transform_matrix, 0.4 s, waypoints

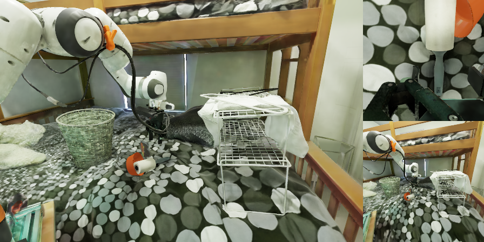R 567 326 158, -15 -3 -99, -24 97 1, 70. Camera 210 -486 533, 52 80 -30, 83 -55 -4
matrix: -0.959 -0.240 -0.148 0.567 -0.238 0.971 -0.027 0.326 0.150 0.009 -0.989 0.158; gripper: 0.070

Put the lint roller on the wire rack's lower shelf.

matrix: -0.965 -0.223 -0.135 0.582 -0.221 0.975 -0.035 0.339 0.140 -0.004 -0.990 0.150
